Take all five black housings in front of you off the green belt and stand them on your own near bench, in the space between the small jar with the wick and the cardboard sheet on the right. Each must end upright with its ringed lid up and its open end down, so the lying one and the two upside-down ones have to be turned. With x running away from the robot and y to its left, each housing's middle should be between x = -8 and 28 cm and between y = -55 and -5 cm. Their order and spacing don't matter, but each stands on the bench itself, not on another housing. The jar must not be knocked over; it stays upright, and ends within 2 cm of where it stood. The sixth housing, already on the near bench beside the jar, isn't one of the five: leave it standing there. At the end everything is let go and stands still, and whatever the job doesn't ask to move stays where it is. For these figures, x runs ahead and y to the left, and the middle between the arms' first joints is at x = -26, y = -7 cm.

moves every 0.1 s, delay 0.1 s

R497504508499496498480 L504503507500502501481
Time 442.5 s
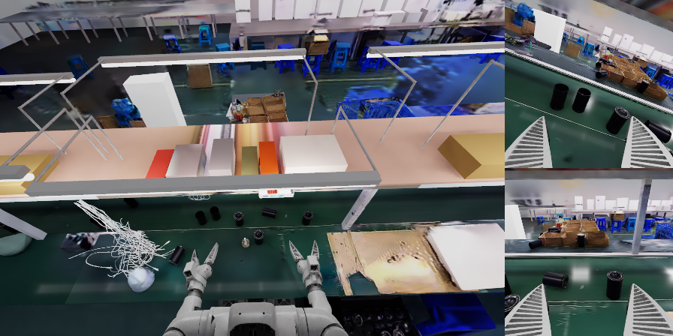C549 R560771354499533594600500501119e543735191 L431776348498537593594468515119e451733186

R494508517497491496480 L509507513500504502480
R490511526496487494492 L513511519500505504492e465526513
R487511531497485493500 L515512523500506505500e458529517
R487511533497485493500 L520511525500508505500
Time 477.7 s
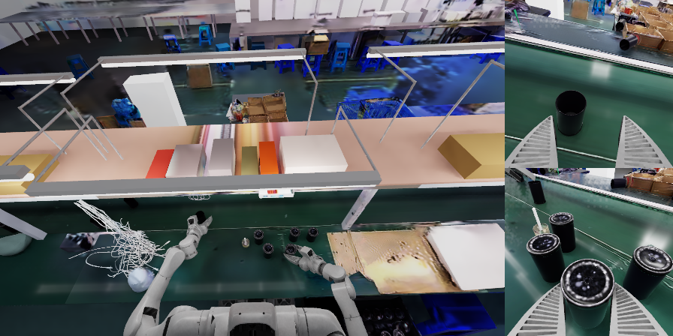C549 R547811355448563557574500568069e586759224 L412802403493564576598489519098e379742262

R501509500 L487500505502499507500
R501507500 L490499504501500505500
R501505500 L491499504501500504500
R501505500 L492499504501500504500
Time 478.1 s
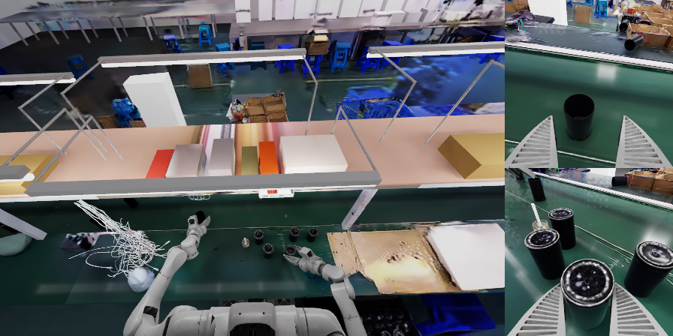C549 R547814355448563557573500568069e586759224 L408802404488563577598496519098e379741263

R501505500 L493499503501500503500
R501505500 L492498504502499503500
R501505500 L493499503501499503500
R501503500 L496500502
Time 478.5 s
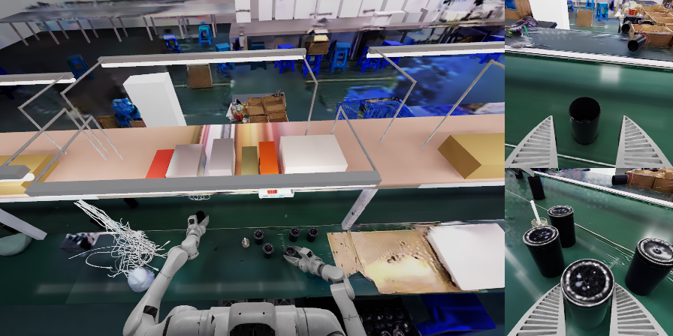C549 R547816355448563557573500568069e586759224 L406803404485562577598500519098e379741263

L496498502e503505499
L497499501e502504498
hold
L499499501
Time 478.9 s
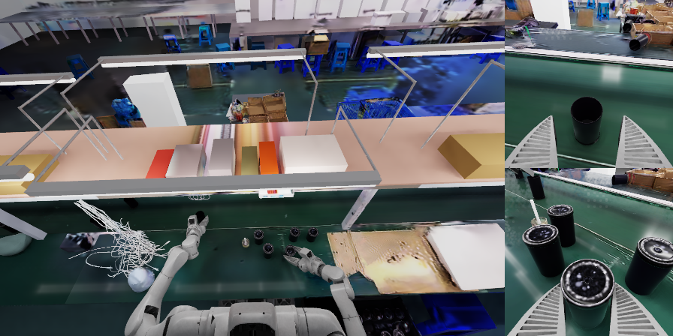C549 R547816355448563557573500568069e586759224 L405803405484561577598500519098e380742264

L499499501
L499499501
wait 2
R500501499500500500530 L498507506
R500501499500500500530 L496515512
R500500499500500500527 L496520518
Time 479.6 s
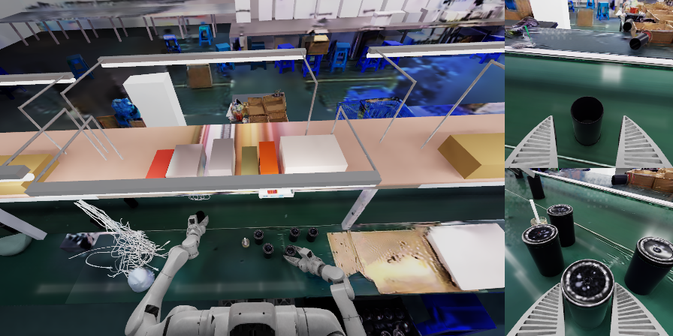C549 R547816355448563557573500568093e586759223 L404806407484562577598501519098e380743265

R501500499500500500506 L496522521
R503493497 L496520521
R505485495 L496517520
R505478490 L498512515
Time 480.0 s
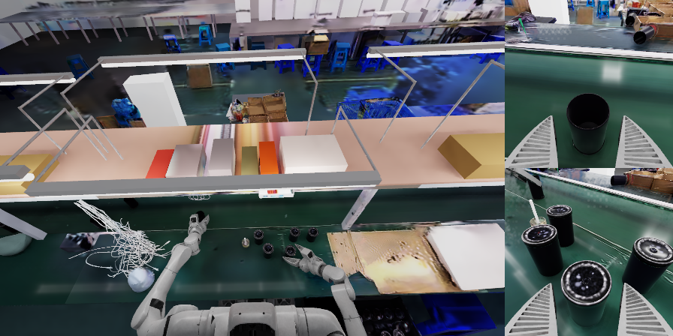C549 R548814355448563558574499568098e586759223 L403815413484562577598501519098e382745270

R507474487 L499508511e507507505
R506474487 L500503506501500500460
R504476488 L502502501500500500460
R502480491 L501501499500500500460
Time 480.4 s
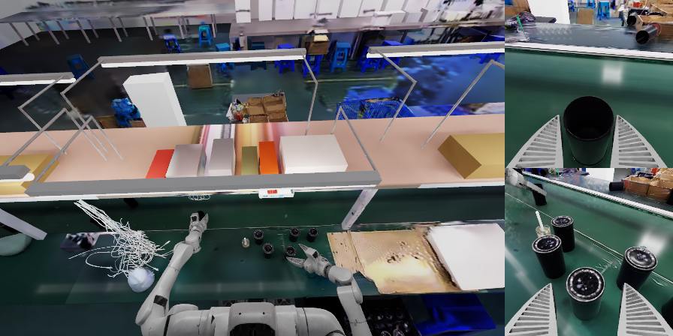C549 R552804351448563558574499568098e588756220 L402818417484561578598501519075e384747273

R500484494 L501501499500500500460
R498492497 L501500499500500500460
R498498498 L501500500500500500460
R498499498 L501492500
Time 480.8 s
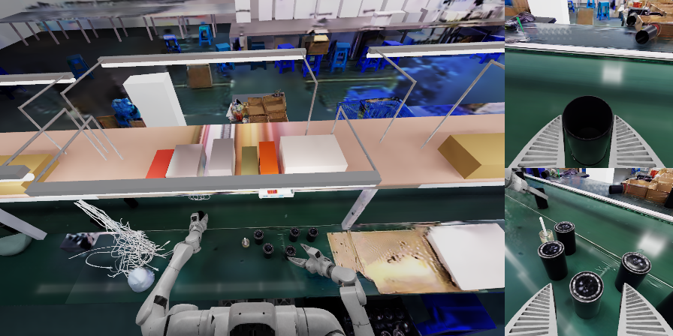C549 R553799350448563558574499568098e588755220 L402818417484561578598501519072e384747273

R498499498 L501483500
R498499498 L503473500500500494490
R498499499 L505467499499500488490
L512470497498500484490
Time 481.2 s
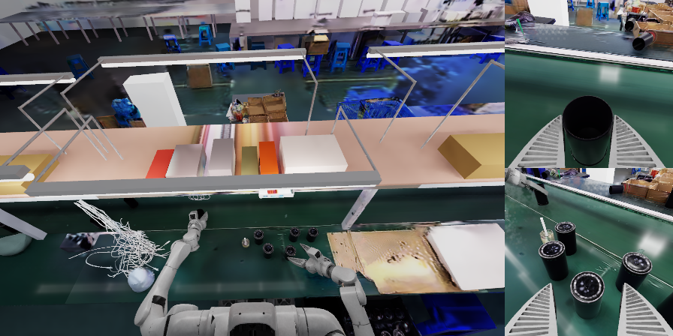C549 R553799350448563557574499568098e588755220 L404808417490562578598492520072e383746272

L517476496498500483490
L512486497499500490490
L511489497499500492490
L514488497499500490490
